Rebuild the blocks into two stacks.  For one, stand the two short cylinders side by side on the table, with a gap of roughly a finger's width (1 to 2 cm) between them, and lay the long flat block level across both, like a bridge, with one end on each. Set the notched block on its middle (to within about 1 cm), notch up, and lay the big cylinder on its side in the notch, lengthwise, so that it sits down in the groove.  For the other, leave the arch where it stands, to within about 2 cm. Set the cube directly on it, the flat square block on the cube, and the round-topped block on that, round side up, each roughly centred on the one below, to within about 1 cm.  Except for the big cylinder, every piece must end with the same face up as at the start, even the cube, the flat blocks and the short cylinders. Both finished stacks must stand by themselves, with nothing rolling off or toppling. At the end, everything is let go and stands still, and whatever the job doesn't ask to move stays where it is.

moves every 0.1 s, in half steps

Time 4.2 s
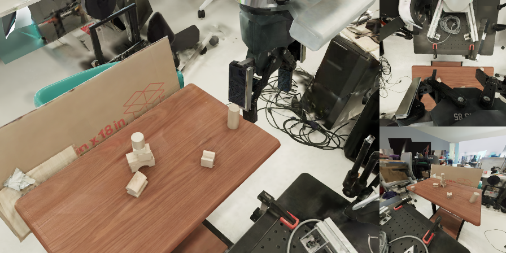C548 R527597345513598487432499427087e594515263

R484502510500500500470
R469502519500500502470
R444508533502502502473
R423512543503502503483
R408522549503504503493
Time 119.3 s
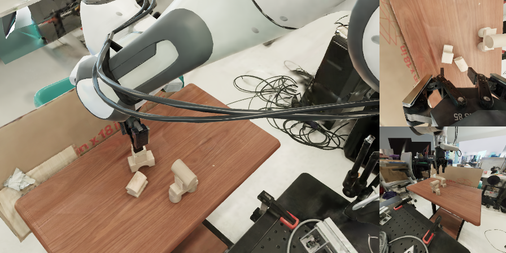C548 R464654373500600500556500417058e546530309

R512522434498450500500
R513546448500450500500
R509562465500450502500
R502566479501452506500
R496556491502466508500
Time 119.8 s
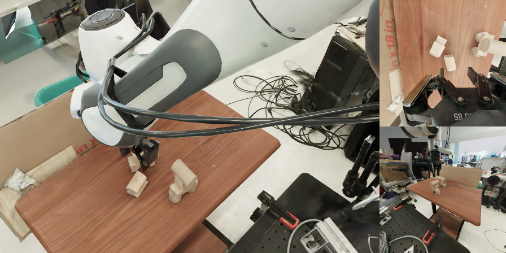C548 R467659365503600499578497437058e547529308

R491554496502472508500
R489550498502476508500
R487548499502478508500
R485544499502482508500
R486540501501486506500
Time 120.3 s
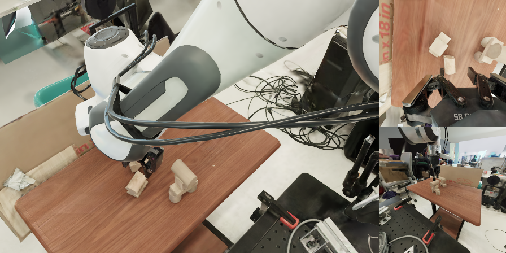C548 R467666363503600499587497450058e545531310

R486536501501488506500
R486536501502490508500
R484534501502490508500
R486532501502492508500
R486528501500496508500
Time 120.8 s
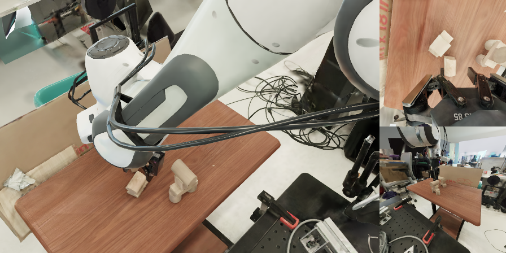C548 R467670363503600500590497457058e544533312

R486522501500498508500
R486518503500500508500
R486514503502500508500
R484514501502500508500
R484514501502500508500
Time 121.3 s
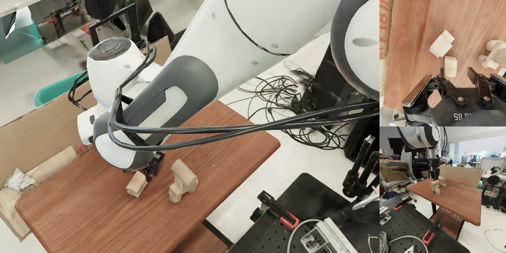C548 R467671363502600500590498457058e544533312

R488514501
R494510499
R498506500
hold
hold
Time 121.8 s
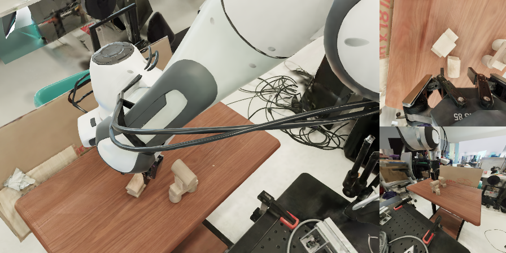C548 R466673363500600500590500457058e544534314

hold
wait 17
R502510500
R502522500
R500532500
R498540502
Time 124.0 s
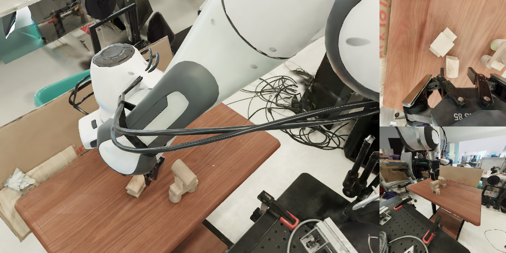C548 R466673363500600500591500458058e544534313

R495544505
R491548506
R489540506
R487530507
R485522507
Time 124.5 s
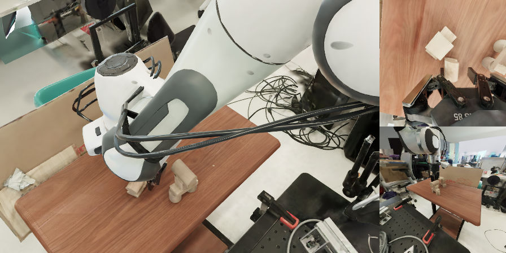C548 R467678362501600499591499458058e542536315

R486516509
R486514509
R486514509
R487514507500502500460
R489512506500500500460
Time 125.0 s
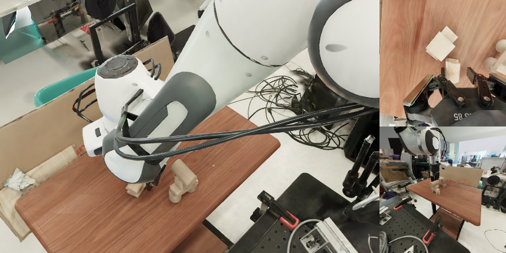C548 R467679363500600500591500458050e542537315

R489508506500500500460
R493504506500500500460
R497500503500500500464
R500500502500500500467
R502500500500500500467
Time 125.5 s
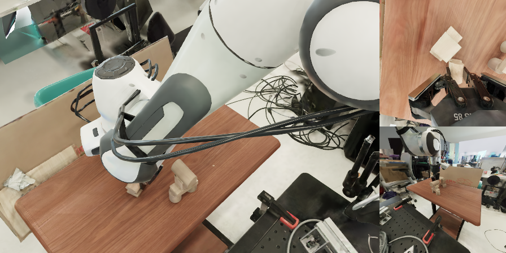C548 R465680364500600500591500458032e541538316

R504500499500500500467
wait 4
R503486497
R503472497
R499448496500504500490
R496426493500506500490
R493404487500520498490
R494392481497530497490
R495390479495540497490
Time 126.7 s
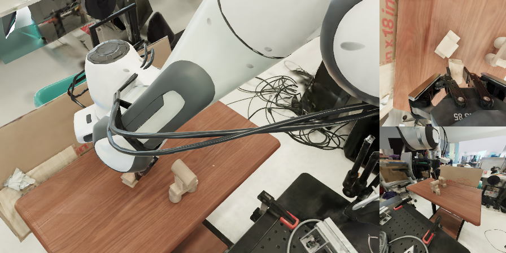C548 R464672365499600502587502451032e543534313

R496394480494546499490
R498402490494548499490
R502410500494550499490
R508432519493550497490
R511454532493550497490
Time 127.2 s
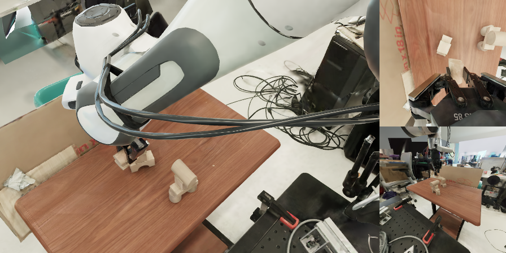C548 R462656368499600503567502426032e546529308

R515484542494548499490
R515504542494544499490
R510512527492532500490
R503518522492526500490
R498518517492522500490
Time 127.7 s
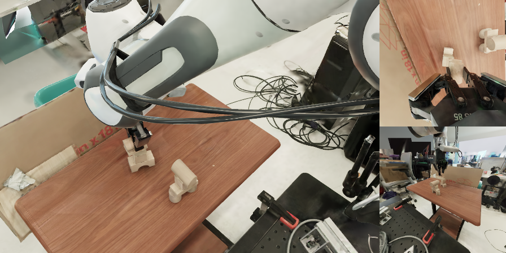C548 R466656376500600503550502413032e546530310

R498516517494520501490
R497512513494516501490
R496506511494514501490
R494502511494512501490
R494500511495512503490
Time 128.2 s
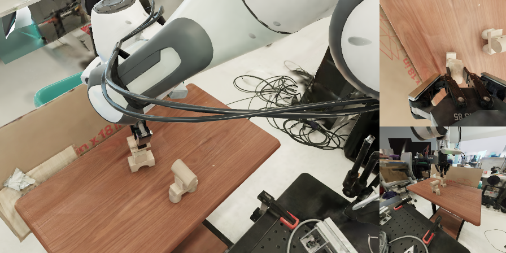C548 R467659380501600502541502409032e545533312

R493504506495510503490
R492510500494506501490
R491510496494504501490
R490506494495502503490
R490502494495502503490
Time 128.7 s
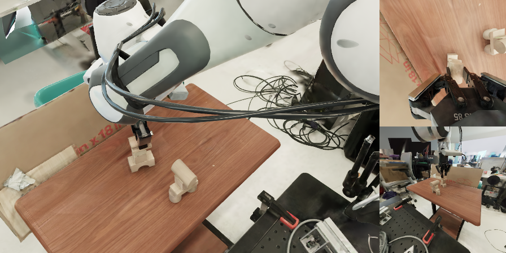C548 R468661381501600502539501408032e544534313

R489498494
R489496496
R489496496
R491496496
R495498495
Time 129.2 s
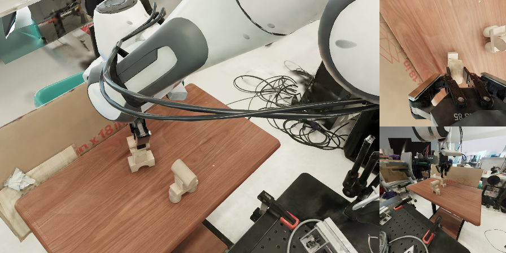C548 R467661381500600501537501407032e544534313

R497498495
R499500496
hold
hold
hold
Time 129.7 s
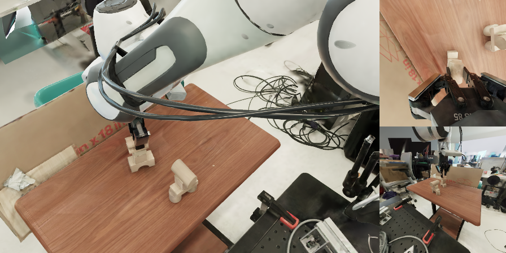C548 R466661380499600500538500407032e544534314

hold
hold
hold
hold
hold
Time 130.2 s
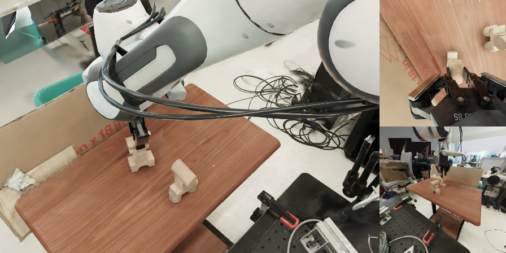C548 R466661380500600500538500408032e544534314

hold
hold
R500500498500500500525
R500500500500500500525
R500500500500500500525
R500500500500500500518
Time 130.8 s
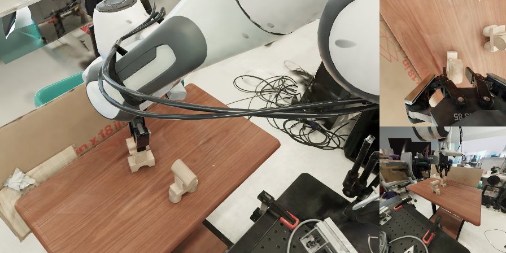C548 R466661380500600499538500408053e544534314

R500500500500500500509
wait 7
R500486500
R500472500
R503448497500500500530
R505430495500500500530
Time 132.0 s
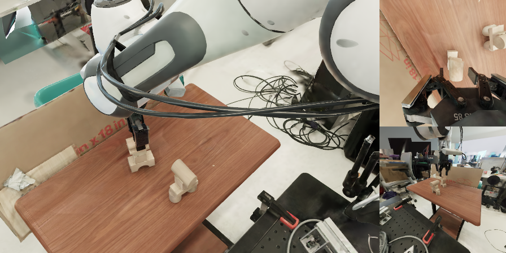C548 R466658381500600499538499408065e544533313

R514416487502500500527
R520410481502500500518
R524418478502500500509
R527428476
R526452478
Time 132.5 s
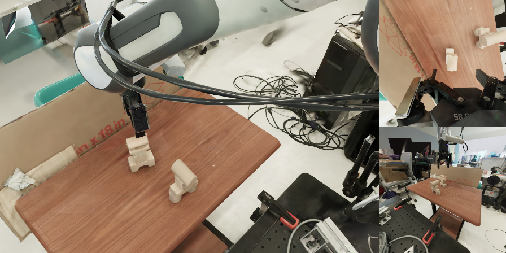C548 R466645380500600500538500408087e548529309

R524474480
R521490483
R517498486
R516498488
R514496491
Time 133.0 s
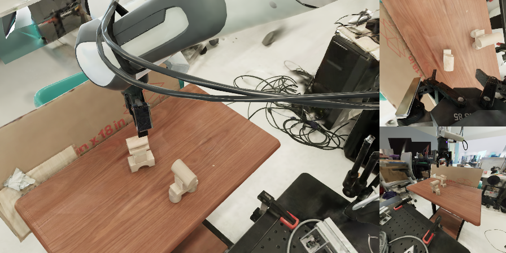C548 R468643378501600499538499408087e550527307

R509494494
R503494497
hold
R495500503
R493504506
